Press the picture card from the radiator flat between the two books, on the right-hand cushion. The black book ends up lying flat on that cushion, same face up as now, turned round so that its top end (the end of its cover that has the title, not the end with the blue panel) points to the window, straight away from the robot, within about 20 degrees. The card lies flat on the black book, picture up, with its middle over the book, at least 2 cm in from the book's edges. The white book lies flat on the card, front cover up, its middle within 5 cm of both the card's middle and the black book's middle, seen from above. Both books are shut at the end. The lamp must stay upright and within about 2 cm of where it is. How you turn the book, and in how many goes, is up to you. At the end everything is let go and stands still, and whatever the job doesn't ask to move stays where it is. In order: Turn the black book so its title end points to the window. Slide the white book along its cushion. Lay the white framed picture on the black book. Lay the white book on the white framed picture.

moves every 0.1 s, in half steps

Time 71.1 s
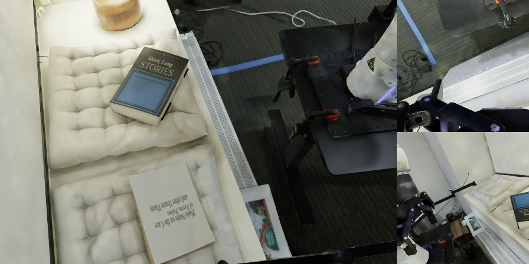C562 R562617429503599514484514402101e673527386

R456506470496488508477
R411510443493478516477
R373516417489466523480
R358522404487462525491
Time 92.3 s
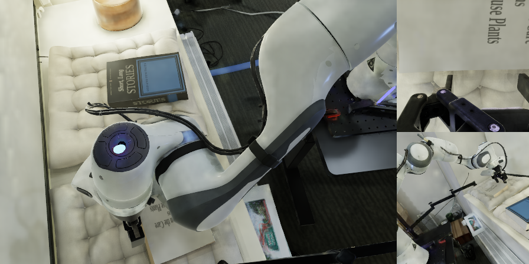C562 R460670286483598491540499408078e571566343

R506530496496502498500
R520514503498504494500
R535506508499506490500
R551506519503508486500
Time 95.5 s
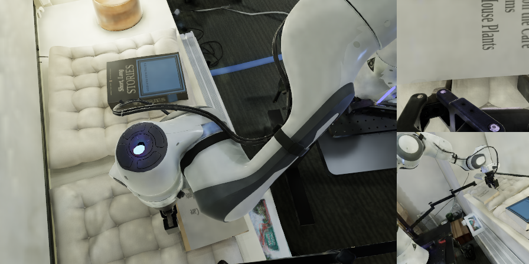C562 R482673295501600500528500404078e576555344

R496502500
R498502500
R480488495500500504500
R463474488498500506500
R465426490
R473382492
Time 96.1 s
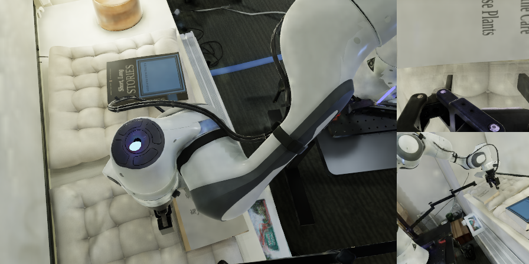C562 R478668293497600499528500404078e577554345

R521368519488502497500
R565366546479504491500
R617402579467504484500
R656438601457504480500
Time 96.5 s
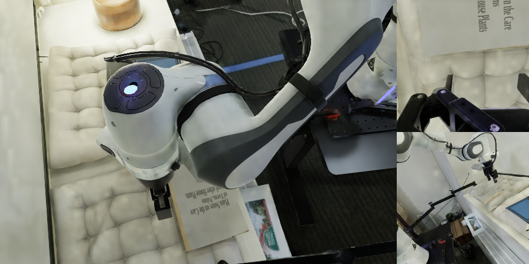C562 R482652298498599489525490404078e582542353

R677464614451502481500
R687476621449502485500
R689476621447502487500
R687472617447502489500
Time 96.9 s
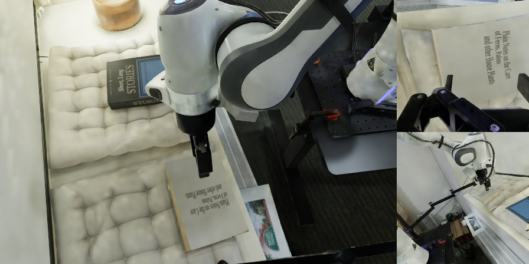C562 R504650314508593465519464409078e594527370

R683474612447504491500
R676476606448504493500
R669504586450504495500
R664530569450504495500
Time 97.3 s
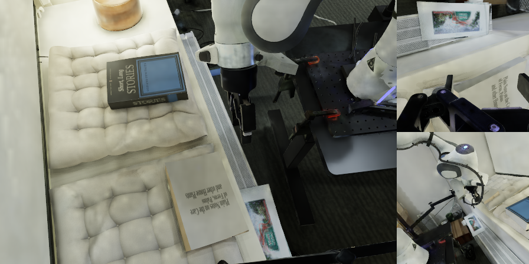C562 R528652331511582444513443419078e606519382

R638568534458502496500
R613596506464502498500
R579616483474500501500
R555630473480500501500
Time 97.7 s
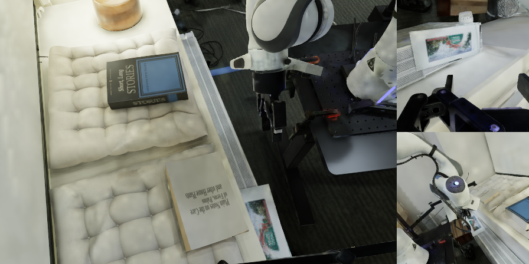C562 R547666334512572431509431429078e604520383

R530636472484498503500
R516640473488496503500
R497634476490496505500
R481630479492496504500
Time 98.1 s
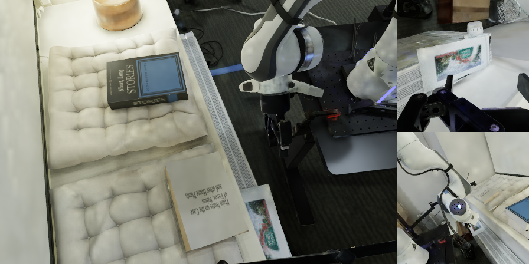C562 R555686332514570430509429431078e587529374

R471628482492498506500
R467626484492498506500
R467626486492498506500
R467626488492498506500
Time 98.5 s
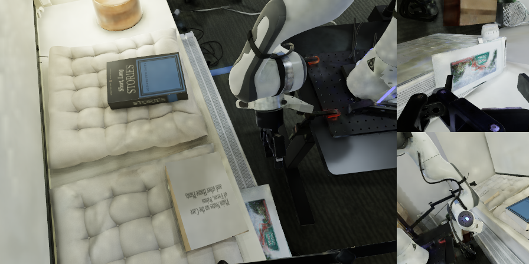C562 R555703332516570430510428431078e573543369

R467628488494498508500
R467630488494498508500
R469594488494500508500
R469560488494502508500
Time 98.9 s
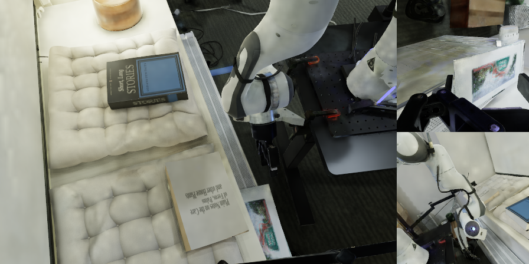C562 R556718331517570430511428431078e564556366

R467528490494502508500
R465508490493502510500
R465498490493502510500
R469498492495502510500
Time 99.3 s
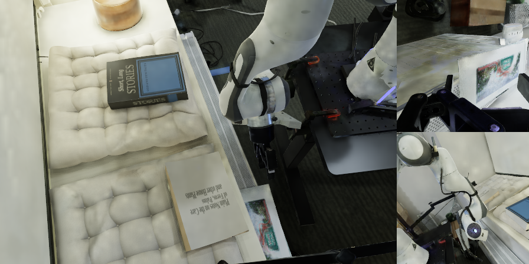C562 R554721331517569430511428432078e562560365

R478500495496502506500
R488502499
R496502500
R500504502
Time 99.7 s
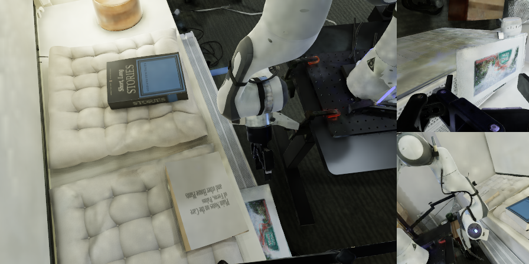C562 R551721330514568428513427433078e562560365

R500504504
R500502504
hold
hold
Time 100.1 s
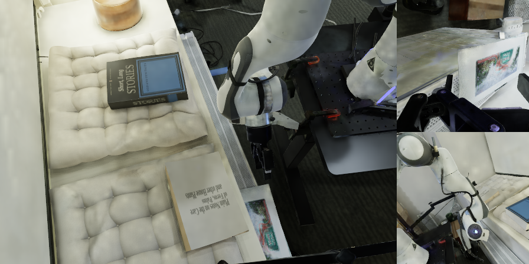C562 R551722330514568428513427433078e561560365

hold
hold
R510522495496502500466
R518544493492504498466
R522562493492504498469
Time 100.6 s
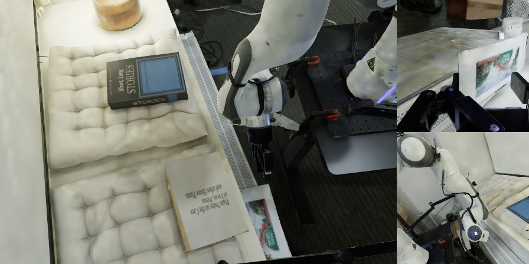C562 R553724330514567427512426434059e560563365

R522576495492506498480
R512574495494504498490
R504568496494504500500
R497556488
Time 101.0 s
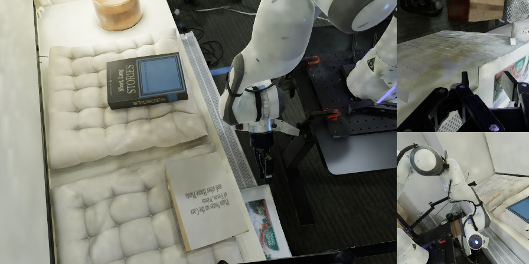C562 R555734330513565425511424436044e556573364

R495548480
R498532470
R500520462
R504510460
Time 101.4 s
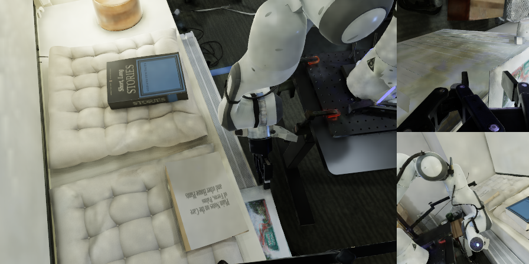C562 R555738327513564424511423437044e555578364

R504508460
R504506472
R505506484
R504506494
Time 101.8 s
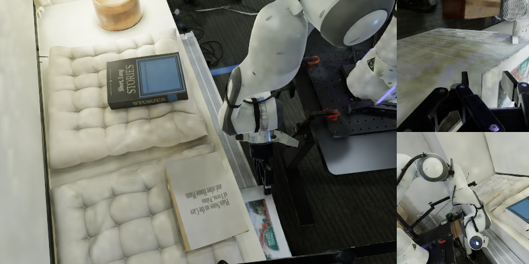C562 R555738323512563423510422438044e555579363

R504506498
R504506498
R504506498
R504506498
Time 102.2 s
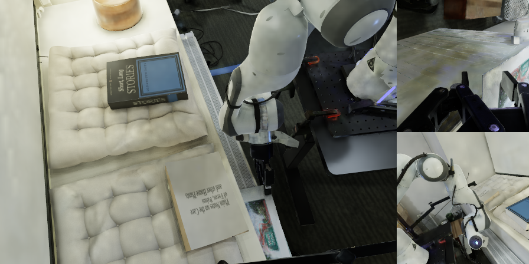C562 R556739323512563423510423438044e555579363

R502504498
hold
hold
hold
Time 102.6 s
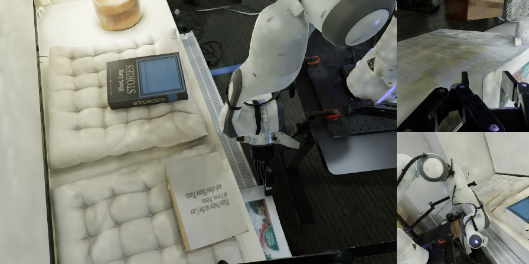C562 R556739322512564424511423437044e555579363

hold
R498500502500500500460
R498500502500500500460
R500500500500500500460
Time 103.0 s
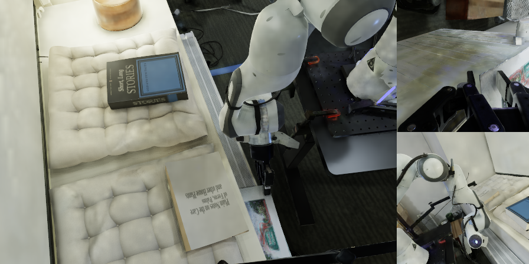C562 R556739322512564424511423437029e555579363

R500500500500500500470
R500500500500500498474
R500500500502500498474
R500500500502500498474
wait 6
